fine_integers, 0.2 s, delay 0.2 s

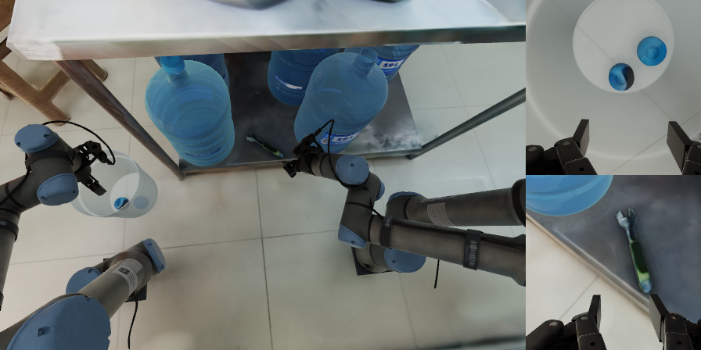R 365 -164 273, 43 37 -82, 64 -77 -1, 45. L 330 534 246, -13 12 -98, -71 -71 1, 70. Camera 77 4 1089, 28 -7 -96, -10 -99 5
36535,-16354,27329,-26398,-9583,-8250,4466,32976,53418,24629,-28323,11774,2596,6951

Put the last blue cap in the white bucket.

36527,-16374,27307,-26399,-9575,-8250,4515,33455,53063,30969,-28311,11761,2493,8760
